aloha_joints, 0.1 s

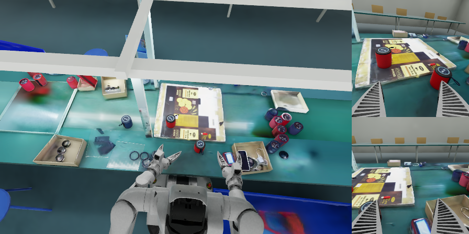R joints -144 5 8 -167 4 -25 7, 348 -262 219, 92 -1 -39, -1 -100 0, 119. L joints 125 11 1 -160 -8 43 -10, 371 96 162, 81 -36 -47, -34 -93 13, 119. Camera -106 44 1336, 53 3 -85, 9 -100 2
[2.186, 0.186, 0.022, -2.800, -0.137, 0.756, -0.179, 0.99, -2.518, 0.088, 0.146, -2.909, 0.071, -0.444, 0.121, 0.99]

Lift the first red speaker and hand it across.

[1.961, 0.320, 0.141, -2.739, -0.097, 0.912, -0.218, 0.99, -2.518, 0.088, 0.146, -2.909, 0.071, -0.444, 0.121, 0.99]
